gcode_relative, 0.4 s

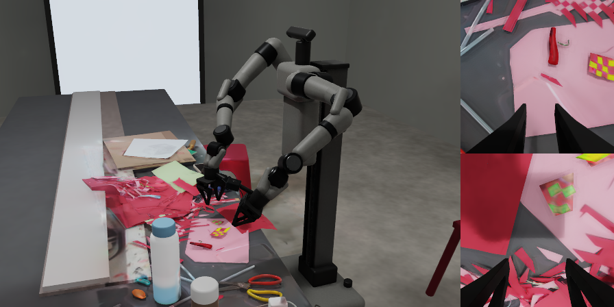R 426 171 71, -1 4 -100, 91 42 1, 52. L 441 457 129, 56 -32 -77, -50 -87 0, 26. Camera 913 1701 841, -32 -88 -34, -94 34 0

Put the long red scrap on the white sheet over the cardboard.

T1 G91 G1 X0.6 Y-12.3 Z-2.9 A-4.3 B-2.1 C15.0 S53.0
T2 G91 G1 X0.0 Y0.0 Z0.0 A0.0 B0.0 C0.0 S27.9
